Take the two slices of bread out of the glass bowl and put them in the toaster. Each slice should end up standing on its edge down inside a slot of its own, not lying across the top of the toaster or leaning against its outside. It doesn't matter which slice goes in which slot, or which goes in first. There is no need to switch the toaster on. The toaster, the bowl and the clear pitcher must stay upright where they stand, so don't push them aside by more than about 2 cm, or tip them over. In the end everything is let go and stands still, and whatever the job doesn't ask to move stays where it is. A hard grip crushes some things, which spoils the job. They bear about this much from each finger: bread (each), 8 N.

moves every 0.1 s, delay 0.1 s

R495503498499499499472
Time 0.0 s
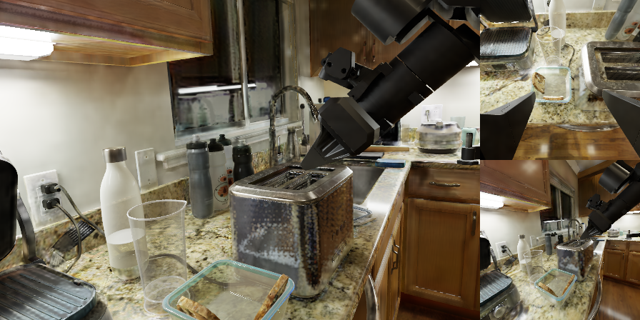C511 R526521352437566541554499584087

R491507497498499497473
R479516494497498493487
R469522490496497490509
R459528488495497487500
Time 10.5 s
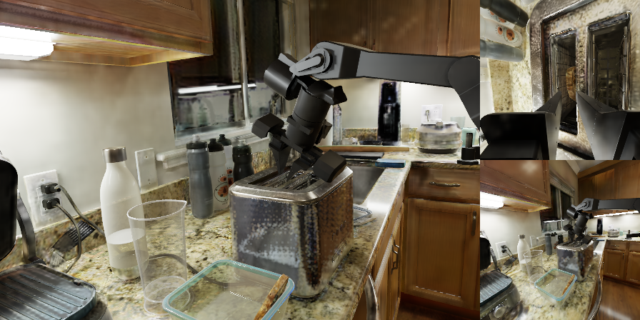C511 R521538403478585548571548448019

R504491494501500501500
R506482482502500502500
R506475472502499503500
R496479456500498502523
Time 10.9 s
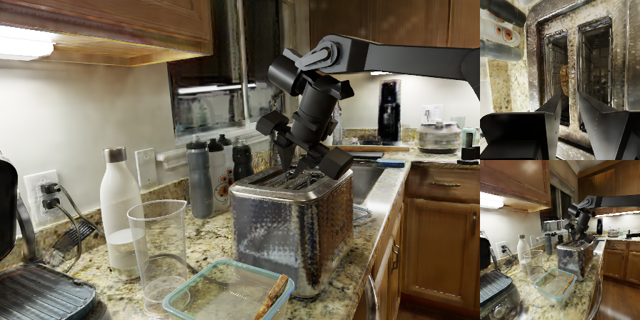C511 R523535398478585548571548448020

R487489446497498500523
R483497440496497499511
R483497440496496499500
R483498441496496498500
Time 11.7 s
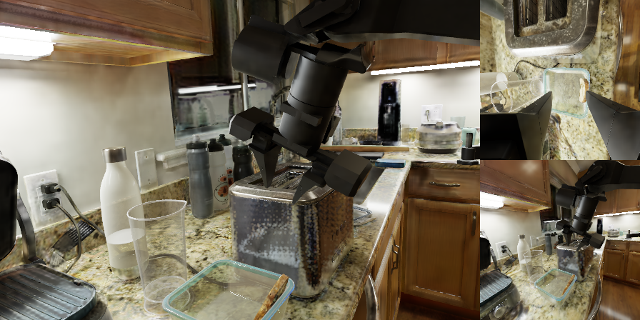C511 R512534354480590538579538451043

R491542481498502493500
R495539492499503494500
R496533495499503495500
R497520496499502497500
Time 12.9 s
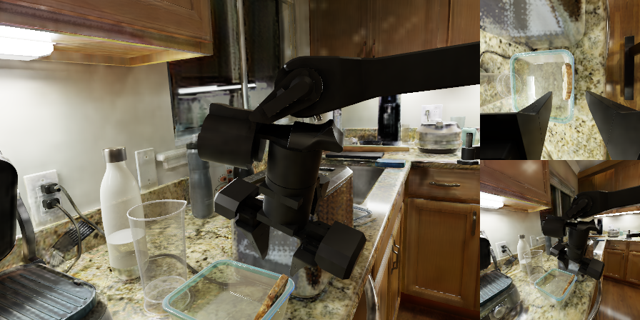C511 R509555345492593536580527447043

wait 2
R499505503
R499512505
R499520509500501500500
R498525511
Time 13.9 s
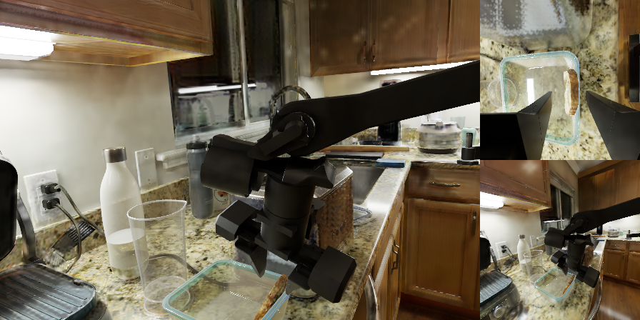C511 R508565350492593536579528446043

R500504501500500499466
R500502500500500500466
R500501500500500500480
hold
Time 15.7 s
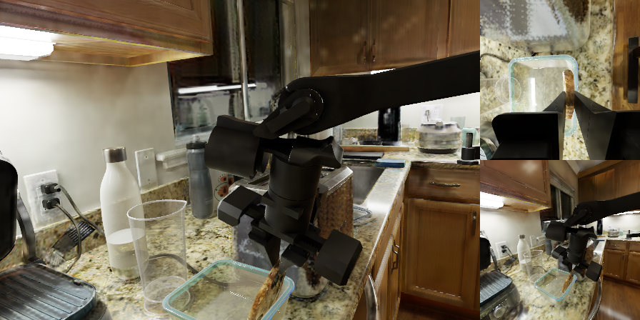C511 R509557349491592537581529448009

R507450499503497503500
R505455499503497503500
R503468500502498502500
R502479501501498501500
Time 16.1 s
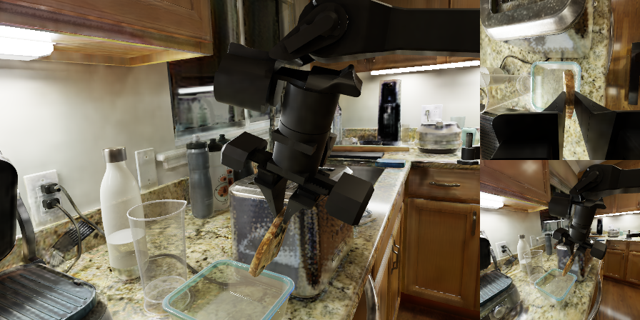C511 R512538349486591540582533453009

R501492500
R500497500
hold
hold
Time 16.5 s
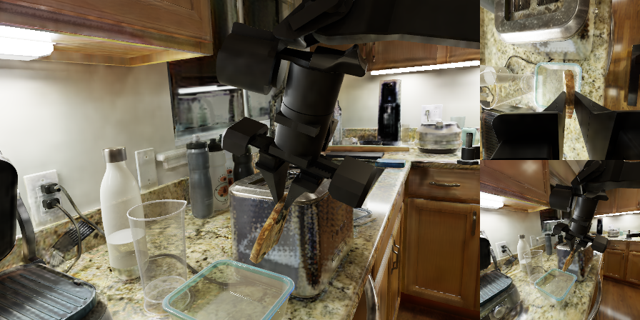C511 R512535349485591540583533455009

hold
hold
R501493500501499502500
R502487501503499504500
R506472507506498508500
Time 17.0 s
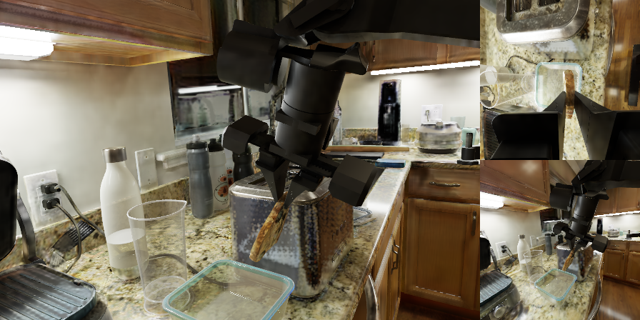C511 R512534349484590540582535455009

R509461513508497510500
R519461529510500508500
R527466542511503505500
R533481552509508501500
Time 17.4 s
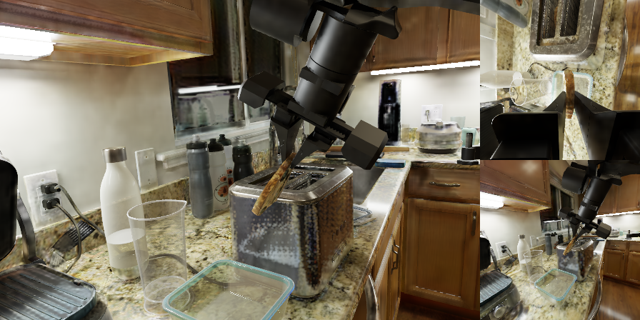C511 R517520357474583550578548461009

R534491555507510498500
R532499553505510496500
R529501549504509495500
R523501539503507496500
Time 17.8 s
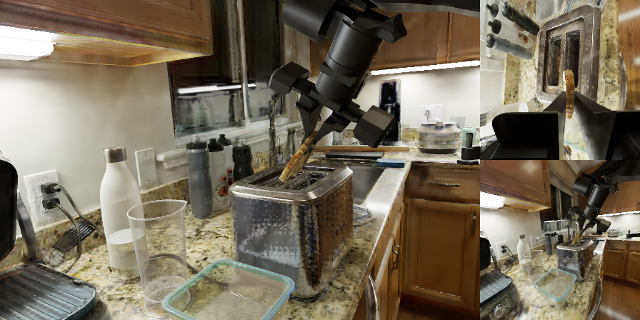C511 R530517379483578560574550456009

R519500531502506497500
R513500521502504498500
R508500514
R503500506
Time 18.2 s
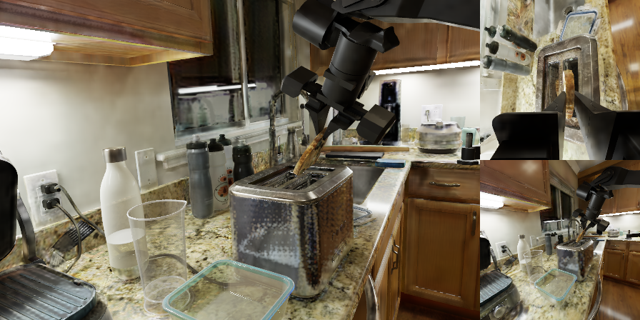C511 R537518390490577563573549452009

R501499502
hold
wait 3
R499503500499500498500
R498509501498500497500
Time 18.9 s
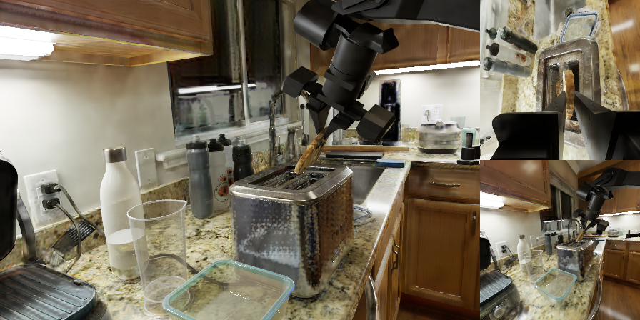C511 R537518391490577563573549452009

R496517503497500495500
R493523505496500493500
R492525505495500492500
R493524505495501493500
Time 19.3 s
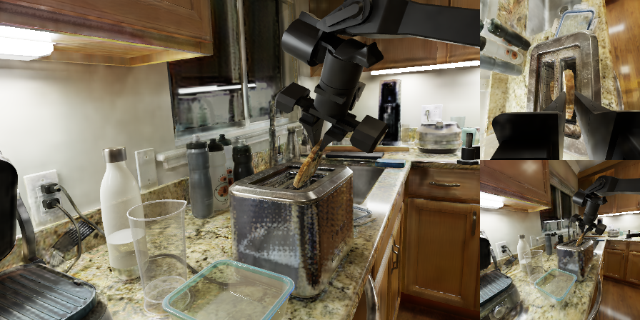C511 R535525392496580559577540450009

R494521504496501494500
R494520505496500495500
R495517504497500496500
R496515503498500496500
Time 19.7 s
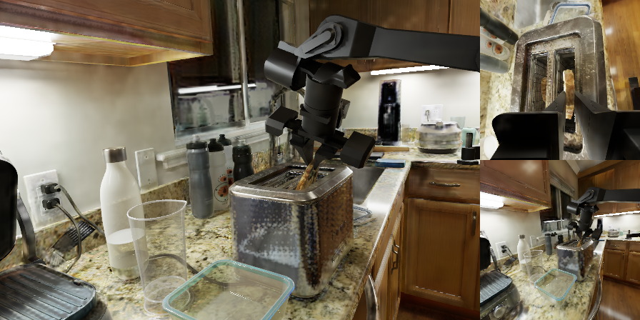C511 R532533394503584554580531448009

R497512503498500497500
R497510502498500497500
R498506502
R499506501499500498500
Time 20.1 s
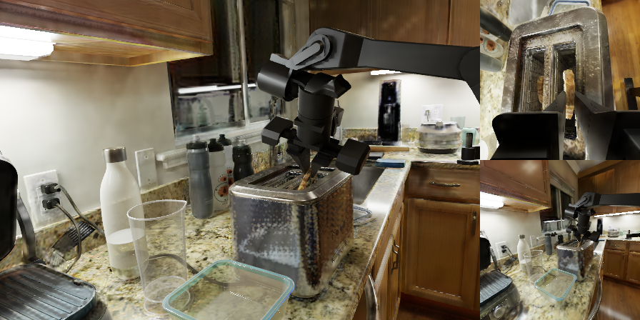C511 R531537395506585553581527448009

R499505501
R499505501
R499505501
R499506501
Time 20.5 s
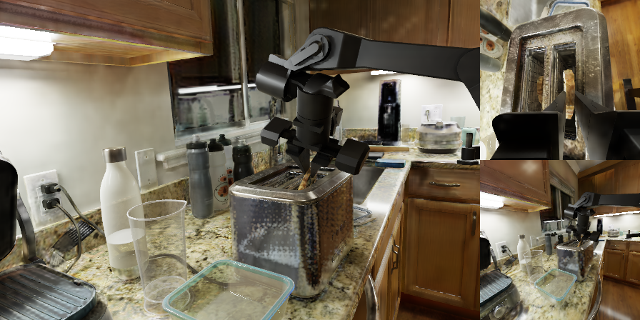C511 R531537395507585553581526448009

R499505501
R500505501
R500505501
R499505501
R500505501
R499506501
R499505501
R499505501
R499505501
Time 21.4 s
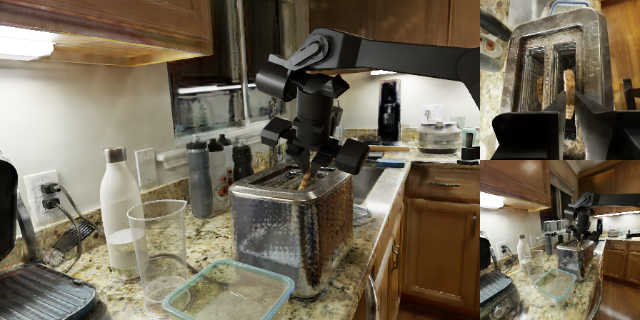C511 R531537395507584553581526448009

R499505501
R500502500
R501499500501500500500
R500500500501500500510
R500502500500500500510
R500502500499500500506
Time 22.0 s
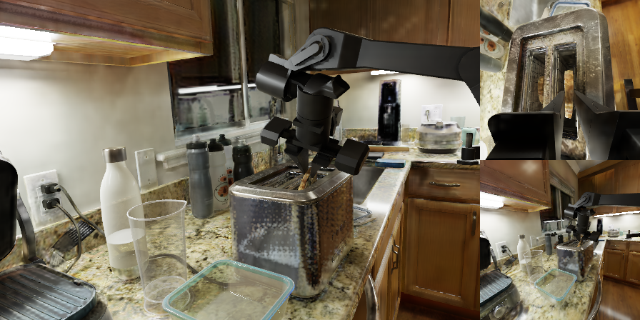C511 R531537395506584554581527448015

R501502500
R501502500
R501502500
R501498497501499500500
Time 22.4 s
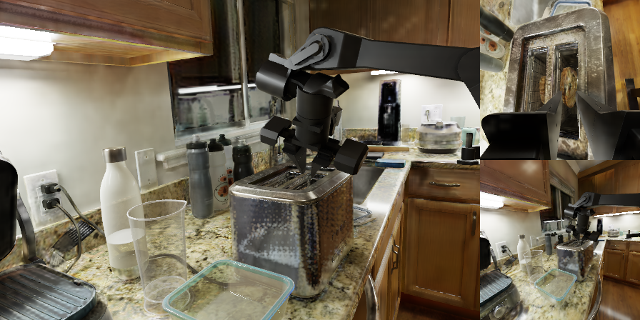C511 R531536395506584554581528448018

R502491494502499502500
R503480486503498504500
R505469480505497506500
R505468480505497506528
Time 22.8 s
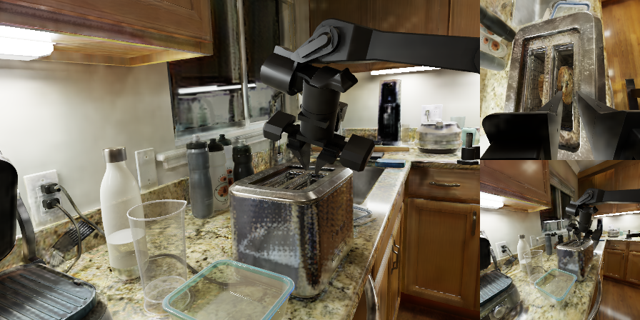C511 R532532391503583555581530450017

R505472482504498505528
R505479488503499503514
R503486492502499502500
R501493497
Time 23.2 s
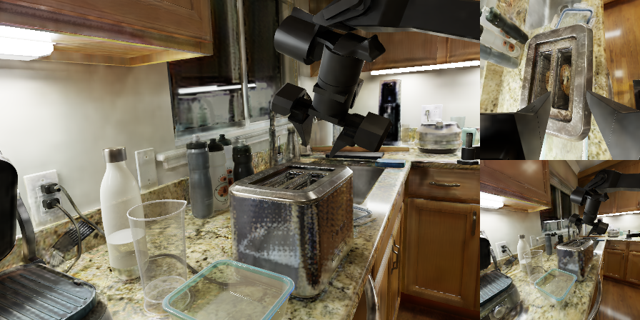C511 R534523385497580559581537454044

R500496499
R500498500
hold
hold
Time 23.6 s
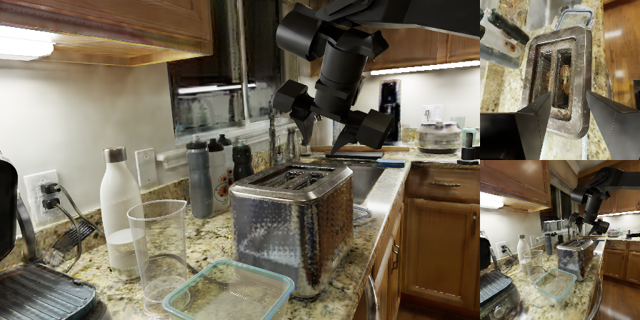C511 R534522385497580560581537454044

hold
hold
hold
hold
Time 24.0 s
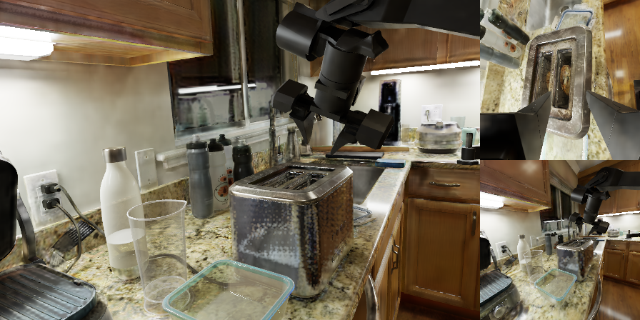C511 R534522385497580560581537455044

hold
hold
hold
hold
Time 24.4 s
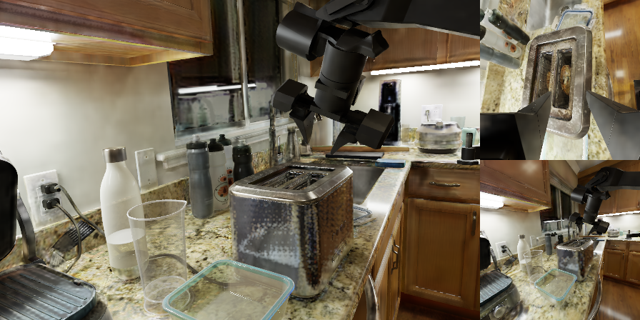C511 R534522385496580560581537455044

hold
hold
hold
hold
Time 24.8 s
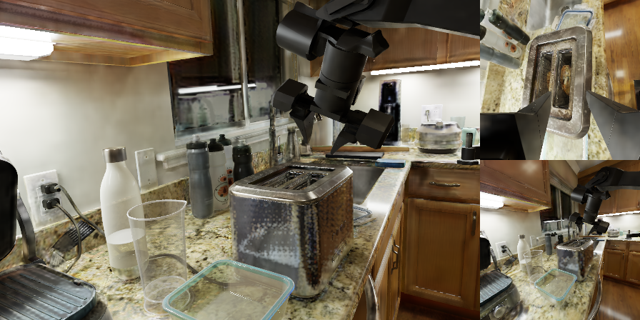C511 R534522385496580560581538455044

done
